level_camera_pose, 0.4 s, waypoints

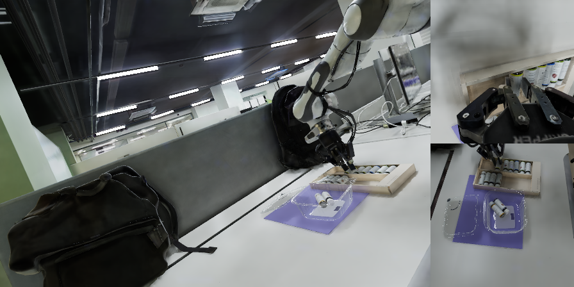R 450 335 877, 2 90 -43, 40 -41 -82, 21. Camera 362, -2 5 100, 93 37 0
R612584469502590457540459418021

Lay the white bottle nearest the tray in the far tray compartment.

R613584468506589455542457420036
